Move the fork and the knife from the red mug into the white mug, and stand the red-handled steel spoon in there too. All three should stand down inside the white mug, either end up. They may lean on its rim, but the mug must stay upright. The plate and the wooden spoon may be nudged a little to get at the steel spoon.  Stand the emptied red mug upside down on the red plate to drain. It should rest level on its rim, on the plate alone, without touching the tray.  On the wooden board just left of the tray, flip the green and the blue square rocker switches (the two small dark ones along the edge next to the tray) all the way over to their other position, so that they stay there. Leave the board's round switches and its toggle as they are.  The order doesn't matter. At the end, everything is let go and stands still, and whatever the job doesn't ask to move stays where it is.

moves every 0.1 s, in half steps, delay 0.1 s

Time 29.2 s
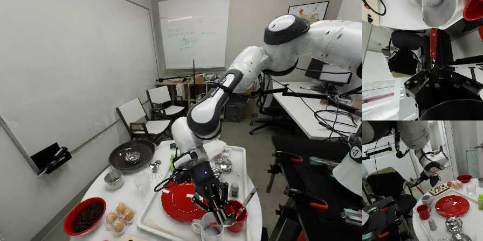C526 R518611309532554422593498536009e587505397

R522500506505482506491
R522494506505482506491
R522490503505482506491
R524488505505482506491
R524486505505482506491
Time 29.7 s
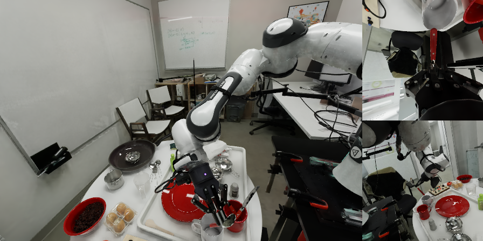C526 R517612309532553422593498536009e586507397

R524486505505482506491
R521486504505484506491
R515486506505488504491
R510488507505494504491
R509492506
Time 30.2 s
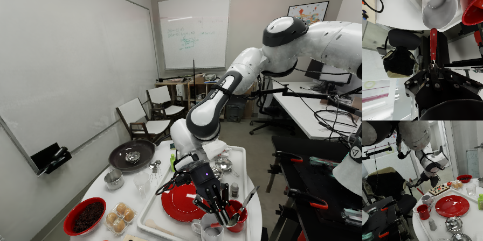C526 R519611310536555425590500543009e586505397

R507496502
R506498501
hold
R498502497
R496504498
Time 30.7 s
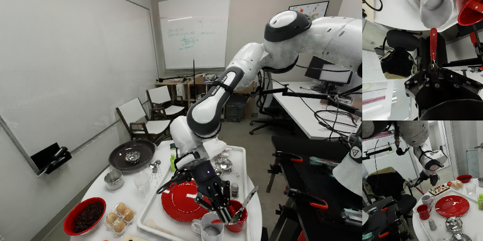C526 R521610310537557426589499545009e586502396

R496504498
R496504498
R496502498
R496502495
R496500495
R498500494
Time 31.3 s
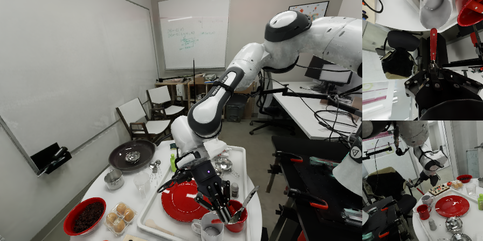C526 R521611311536557426590500544009e586502397

R498500494
R496500495
R498500497
hold
hold
